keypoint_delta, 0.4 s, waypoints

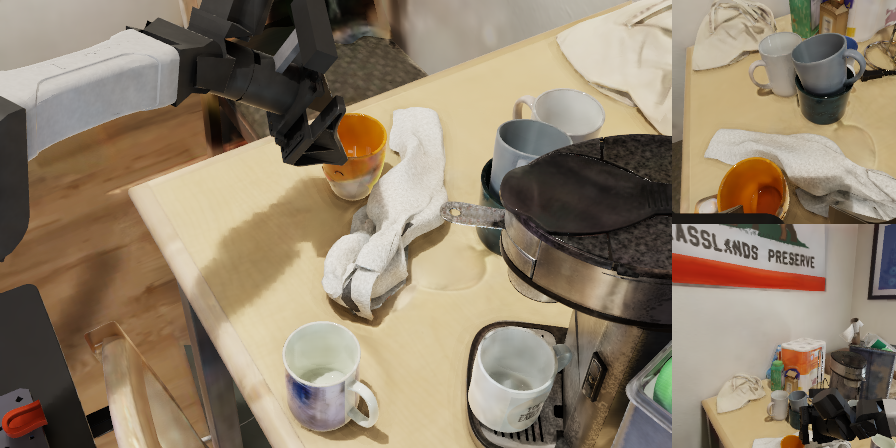R -5 660 738, 82 53 22, 17 15 -97, 74. Camera 805, 0 74 67, 100 0 0

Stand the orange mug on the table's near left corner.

R507519518508504482502491489
